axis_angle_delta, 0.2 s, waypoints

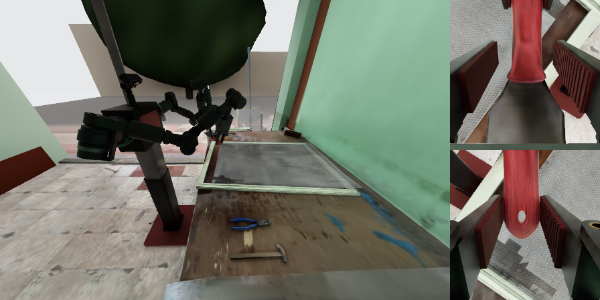R 493 -55 272, -20 33 -92, 86 52 0, 32. L 460 1 297, 15 -24 -96, -85 -53 0, 50. Camera 521 -876 674, 1 87 -50, 100 -2 0

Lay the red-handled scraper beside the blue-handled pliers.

right position: 0.0 0.0 0.0; rotation: -0.65 -0.15 -0.74 0.1; gripper: 1.6
left position: -0.5 0.7 3.0; rotation: -0.85 0.52 -0.06 0.2; gripper: 8.0
